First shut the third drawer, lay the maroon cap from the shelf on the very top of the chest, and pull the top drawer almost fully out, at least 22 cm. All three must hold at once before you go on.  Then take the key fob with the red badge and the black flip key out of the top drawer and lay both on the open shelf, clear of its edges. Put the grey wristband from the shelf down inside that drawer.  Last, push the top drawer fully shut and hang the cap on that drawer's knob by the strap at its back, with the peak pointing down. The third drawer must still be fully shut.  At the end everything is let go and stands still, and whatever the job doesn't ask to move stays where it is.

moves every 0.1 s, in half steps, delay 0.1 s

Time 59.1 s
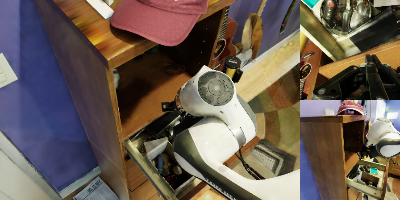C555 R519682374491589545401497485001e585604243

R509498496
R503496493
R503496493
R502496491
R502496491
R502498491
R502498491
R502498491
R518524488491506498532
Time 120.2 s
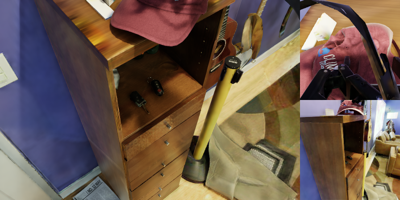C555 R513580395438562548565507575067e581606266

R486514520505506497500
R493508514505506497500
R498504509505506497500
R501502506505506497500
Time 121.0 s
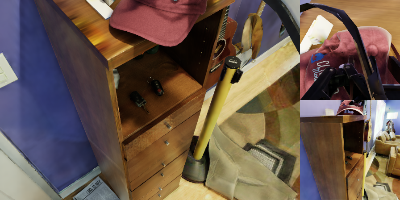C555 R511581398439561550567505574050e580606267

R502508498500502498460
R505508497500500498460
R505508497500500498460
R505508497498500498460
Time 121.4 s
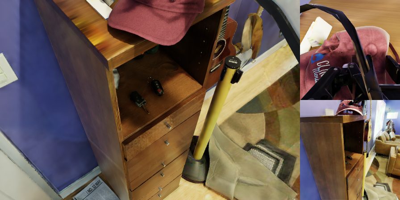C555 R511581398440561552568504573046e580606267

R505508497498500498460
R503508497
R503508497
R503508497
R503508497
R516482488
R528456477
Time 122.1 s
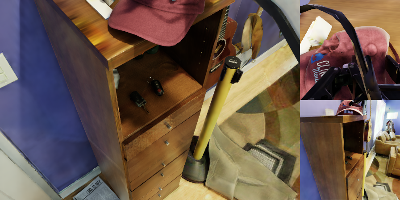C555 R511581397440561552568505573046e580606266

R526456480
R519458485
R507464494502498502460
R498468500503498503460
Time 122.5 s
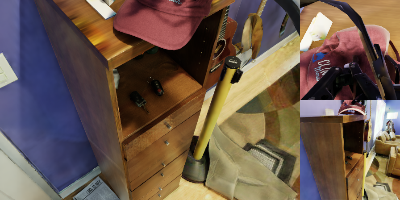C555 R515579394442564550568505573042e581606266

R497468503505500503460
R497468503505500505460
R495468503505500505490
R495472503
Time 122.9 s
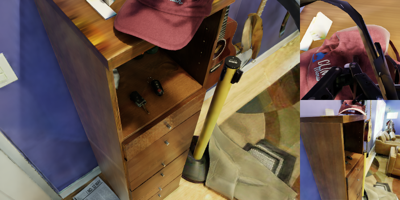C555 R515578394442563551568504573042e581606266

R493476504
R491484504
R490492502
R494496501
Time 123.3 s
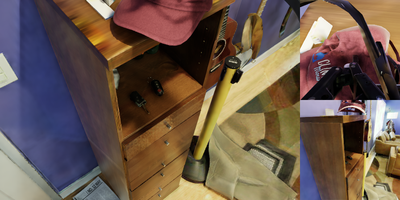C555 R515575395441562552568504573042e581606267

hold
hold
hold
hold
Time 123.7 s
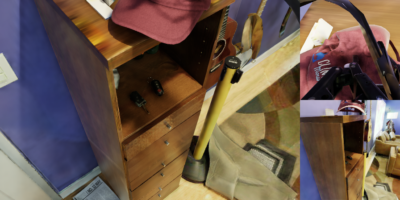C555 R515575395440562551568504573042e580606267

hold
hold
R517496476506488501490
R534490451513478503490
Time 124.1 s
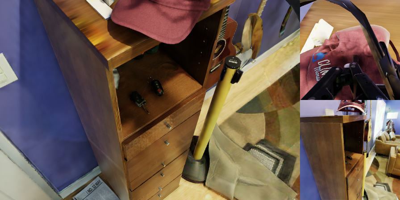C555 R514574394438560551566505575042e581606265

R549490436517474504490
R561492417519470504490
R567498405521468503490
R563504404521470503490
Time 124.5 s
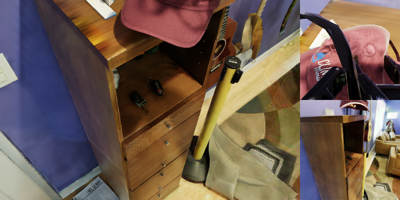C555 R521569386429552547554499584042e585604258

R565510404521468503490
R562516402524466505490
R554520412521470503490
R550532413524468507490
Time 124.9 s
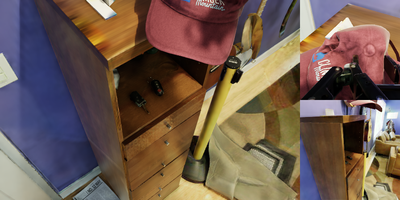C555 R530567375421545541542491590042e590604247

R547542409529464510490
R531544428522472507490
R531558429525472511490
R527568426530470514490
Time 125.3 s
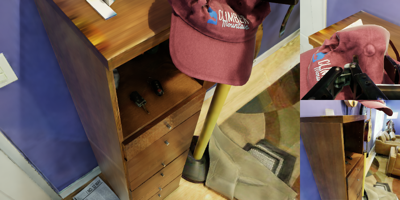C555 R536569367414537535531483593042e594604239

R523588427537466518490
R525602427540466522490
R515586439528476516490
R510592443526478517490
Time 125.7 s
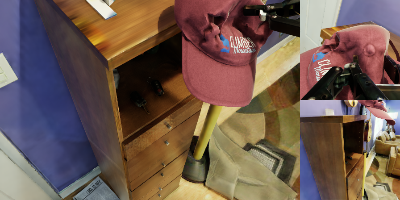C555 R540578361407523527519469593042e600606231

R505594441528478516490
R504590446528478514490
R505600450526480515490
R504606452523482513490
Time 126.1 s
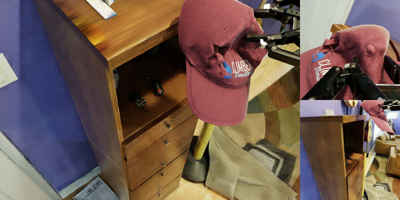C555 R542589357403513521513458590042e604608226

R502612452523482513490
R499592457517486511490
R498594462514488509490
R496596464514490509490
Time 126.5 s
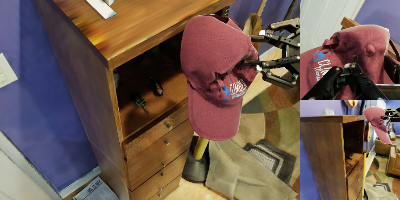C555 R543601354401506516511451587042e608610224

R494606464514490507490
R493590467510492506490
R491594469508494506490
R492596471507496505490
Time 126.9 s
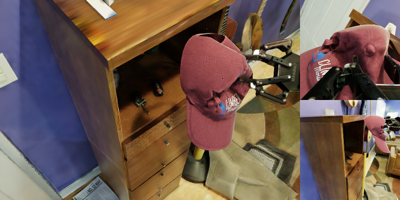C555 R544613353401503514510447584042e609610223

R492606471507496505490
R492590473507496505490
R490592475505496505490
R489598478505496503490
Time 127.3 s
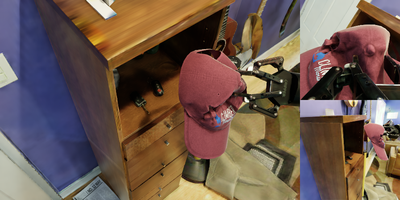C555 R544625352401501513511445583042e610611224

R487608480505498503490
R488594482
R486598485
R486602485504498501490
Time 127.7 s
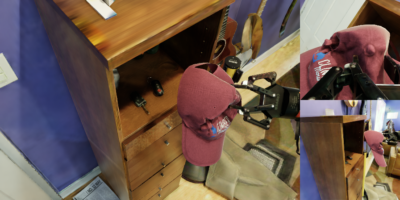C555 R544637351401499514512444582042e611610225

R486612485
R486596485
R486600485504496501490
R486602483505496503490
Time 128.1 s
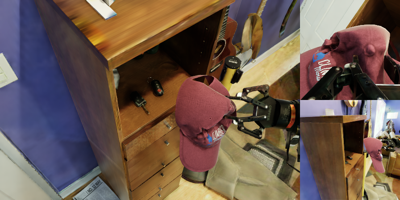C555 R544649352401499514512443581042e610609229

R486610483505496503490
R486596483
R485598481
R485600481503496503490
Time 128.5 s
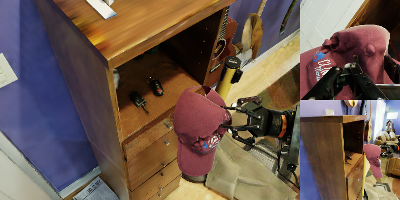C555 R544663352401498515513442580042e609607237

R485608481505496503490
R485594481503496503490
R485598481505496503490
R483602481507496505490
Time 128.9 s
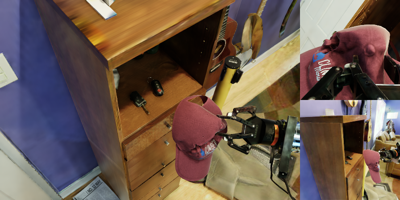C555 R544673352401497515514441579042e606606245

R483610481510496506490
R483596479507498505490
R482602482509498504490
R482604482514498507490
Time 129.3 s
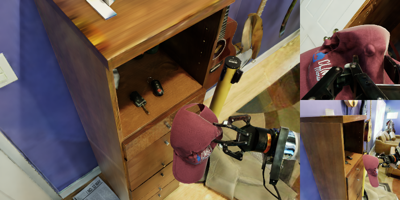C555 R543686352401493516516437576041e597606261

R482610482518498508490
R484600483515498505490
R483606487522498505490
R479606490529498510490
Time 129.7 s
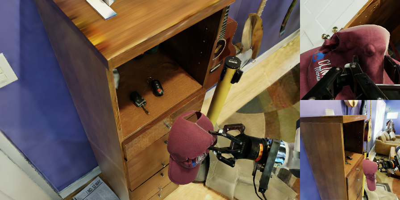C555 R542697352402488516520429568041e585610278

R479596488529498512490
R479606488534500513490
R481608488538500516490
R489580488528500514490
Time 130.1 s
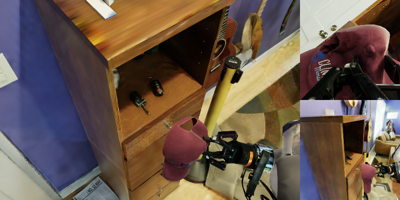C555 R538708353403481514524420555041e576619294

R490574492528500514490
R491562496528502516490
R489552496528502516490
R492542494522502516490
